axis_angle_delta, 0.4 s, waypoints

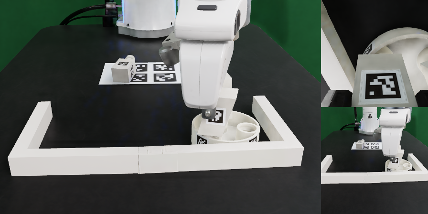R 623 43 80, -1 3 -100, -93 36 2, 35. Camera 1094 -73 305, -89 8 -44, 10 100 -1

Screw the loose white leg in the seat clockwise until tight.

position: 0.0 0.1 -0.1; rotation: 0.00 -0.01 -1.00 52.0; gripper: 0.0
